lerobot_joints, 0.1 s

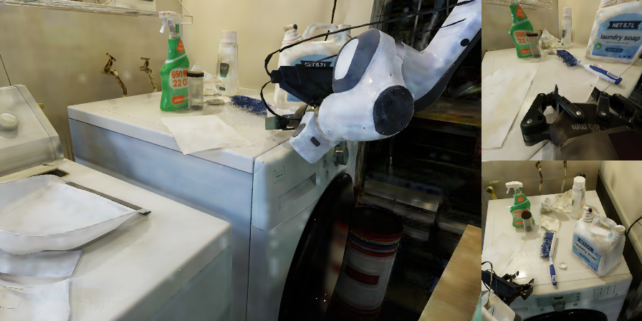R joints -32 -6 50 -153 -124 131 -22, 533 30 19, 86 -42 -30, -44 -90 -1, 76. Camera 90 641 216, 64 -67 -37, -71 -70 4
{"j1.pos": -32.2, "j2.pos": -6.0, "j3.pos": 49.9, "j4.pos": -153.2, "j5.pos": -123.6, "j6.pos": 131.1, "j7.pos": -22.0, "grip.pos": 86}

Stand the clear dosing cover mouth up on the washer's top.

{"j1.pos": -32.2, "j2.pos": -6.0, "j3.pos": 49.9, "j4.pos": -153.2, "j5.pos": -123.6, "j6.pos": 131.1, "j7.pos": -22.0, "grip.pos": 47}
